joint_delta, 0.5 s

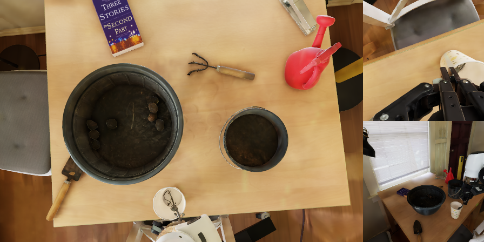R joints -24 -11 20 -158 6 148 34, 389 -36 150, 0 0 -100, 68 74 0, 7. Camera 549 -159 947, 9 0 -100, -46 -89 -4

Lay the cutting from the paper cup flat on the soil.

R507442492509519434484493
